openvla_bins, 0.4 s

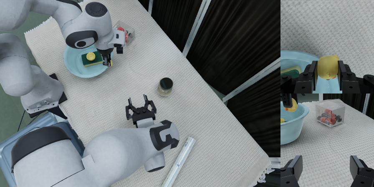R -12 26 936, -22 -77 60, 97 -22 7, 60. L -152 -158 964, -2 36 93, 2 93 -36, 25. Camera 1039, 1 -29 -96

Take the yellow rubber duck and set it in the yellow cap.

128 128 128 128 128 128 180 97 105 135 125 129 141 0
